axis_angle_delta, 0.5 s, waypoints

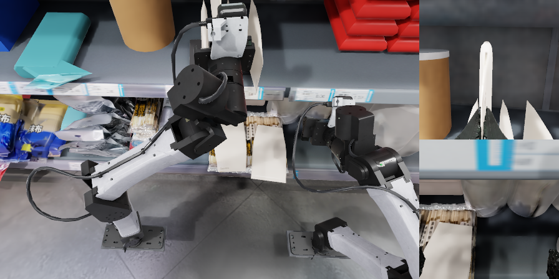R 279 -257 310, 84 0 -55, -2 -100 -2, 94. L 283 41 618, 97 11 22, 11 -99 1, 2. Camera -148 39 915, 51 3 -86, 4 -100 -1

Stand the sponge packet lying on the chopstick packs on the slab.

right position: 0.0 0.0 0.0
left position: 0.0 -0.6 -0.3; rotation: 0.90 0.01 -0.44 2.0; gripper: 0.0
